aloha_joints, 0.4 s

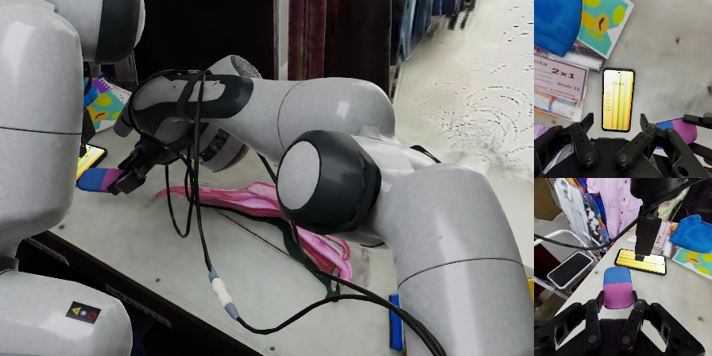R joints 29 68 32 -64 18 147 -80, 507 464 64, -15 68 -72, 98 22 0, 57. L joints 10 36 27 -104 -21 135 46, 532 607 66, -1 0 -100, 3 -100 0, 89. Camera -291 -157 898, 70 29 -65, 38 -92 0
[0.175, 0.632, 0.473, -1.819, -0.368, 2.350, 0.796, 1.00, 0.501, 1.183, 0.558, -1.120, 0.310, 2.562, -1.398, 0.64]

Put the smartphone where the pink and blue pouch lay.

[0.203, 0.674, 0.450, -1.773, -0.372, 2.349, 0.849, 1.00, 0.489, 1.195, 0.563, -1.115, 0.316, 2.565, -1.407, 0.18]
